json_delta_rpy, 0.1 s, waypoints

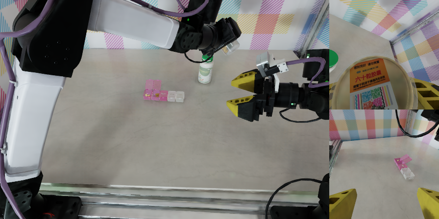R 254 -142 155, 30 93 -21, 95 -30 3, 76. L 449 -143 209, 74 -58 -34, -21 -68 70, 49. Camera -150 5 479, 72 5 -69, 5 -100 -1

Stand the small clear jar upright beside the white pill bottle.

{"right": {"position": {"x": -1.7, "y": -0.9, "z": -7.4}, "rotation": {"roll": 0.1, "pitch": 2.2, "yaw": -0.1}, "grip": 0.83}, "left": {"position": {"x": 5.4, "y": -36.2, "z": -65.7}, "rotation": {"roll": 21.9, "pitch": -5.5, "yaw": -15.0}, "grip": 0.47}}
